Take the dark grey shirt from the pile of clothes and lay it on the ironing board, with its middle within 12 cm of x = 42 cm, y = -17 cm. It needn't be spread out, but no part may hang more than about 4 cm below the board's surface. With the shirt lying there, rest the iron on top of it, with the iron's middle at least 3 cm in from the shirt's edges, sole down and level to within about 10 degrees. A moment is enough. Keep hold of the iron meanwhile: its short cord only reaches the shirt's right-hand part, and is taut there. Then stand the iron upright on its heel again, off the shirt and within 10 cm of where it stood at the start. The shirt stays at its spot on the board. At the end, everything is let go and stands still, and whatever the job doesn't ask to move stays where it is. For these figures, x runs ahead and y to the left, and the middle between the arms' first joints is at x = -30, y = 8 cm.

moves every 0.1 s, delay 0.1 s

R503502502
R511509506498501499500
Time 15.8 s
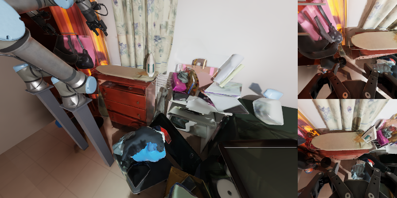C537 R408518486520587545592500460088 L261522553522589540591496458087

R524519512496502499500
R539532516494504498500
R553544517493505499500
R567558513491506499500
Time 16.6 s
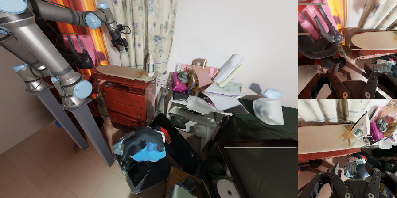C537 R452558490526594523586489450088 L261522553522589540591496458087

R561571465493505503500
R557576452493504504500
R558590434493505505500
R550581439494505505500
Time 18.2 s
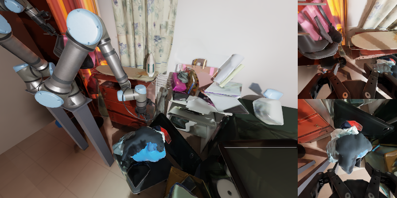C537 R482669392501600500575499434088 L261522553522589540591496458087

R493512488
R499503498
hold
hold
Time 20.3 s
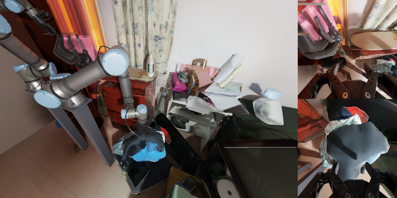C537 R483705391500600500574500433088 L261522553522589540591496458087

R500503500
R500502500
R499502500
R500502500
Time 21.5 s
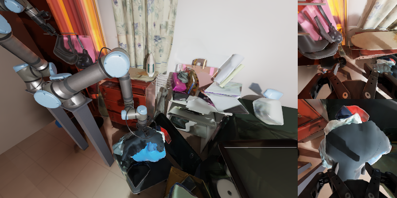C537 R483708391500600500574500433087 L261522553522589540591496458087

R499501500500500500460
R499500500500500500460
R499500499500500500460
R499500499500500500460
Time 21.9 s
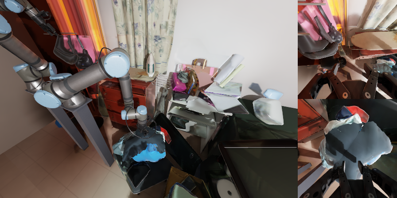C537 R483708391500600500574500433036 L261522553522589540591496458087

R499501499500500501464
R498501500500500501482
R499501500500500501491
R499500500500500500491
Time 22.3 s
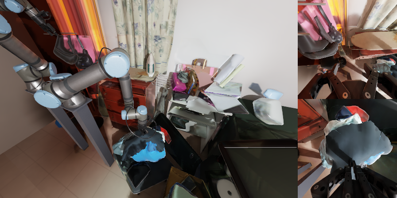C537 R483708391500600500574500433010 L261522553522589540591496458087

R498500500500500500491
hold
hold
hold
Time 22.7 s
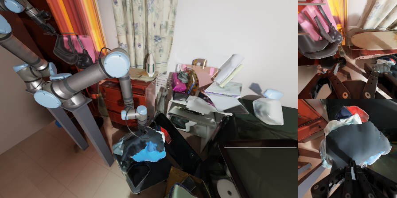C537 R483708391500600500574500433009 L261522553522589540591496458087

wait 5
R502497502
R508487507
R516471516500501500491
R526453527500503499491
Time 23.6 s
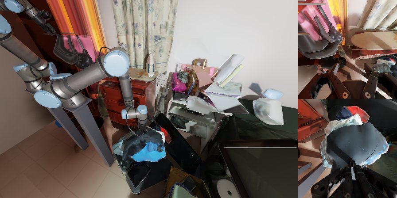C537 R485704393499600500574500432009 L261522553522589540591496458087

R530438536500504499491
R530424543500504499491
R526412549501504500491
R520401554501504500491
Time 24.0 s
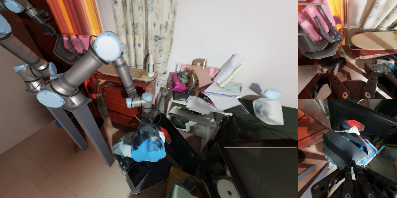C537 R495678408499600500570500429009 L261522553522589540591496458087

R511391557500505499491
R501384557500505499491
R488381555500505499492
R476381550500505499492
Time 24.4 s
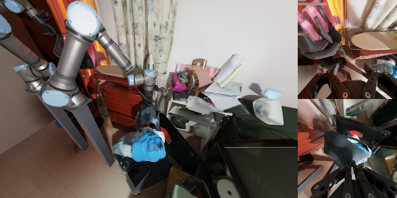C537 R495637428499600500566500424009 L261522553522589540591496458087

R465383545500506499491
R455389535500506499491
R447397527501505500491
R444406518501504499491
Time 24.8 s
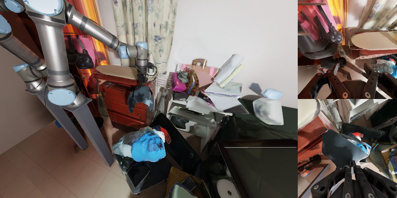C537 R480596443500600500560500420009 L261522553522589540591496458087

R442419510500504500491
R445431503500504499491
R450443498500504500491
R459455496501503499491
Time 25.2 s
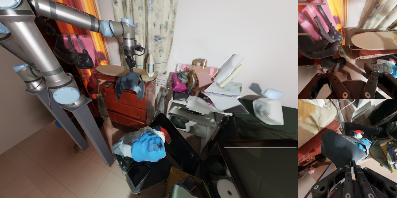C537 R459569444500600500556500417009 L261522553522589540591496458087

R469468496
R482480497500501499491
R492492498
R499497500
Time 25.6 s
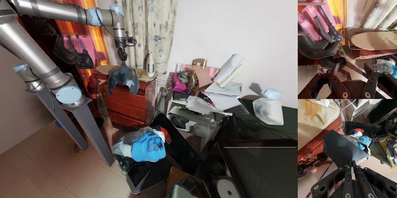C537 R450561443500600499554500416009 L261522553522589540591496458087

hold
hold
hold
hold
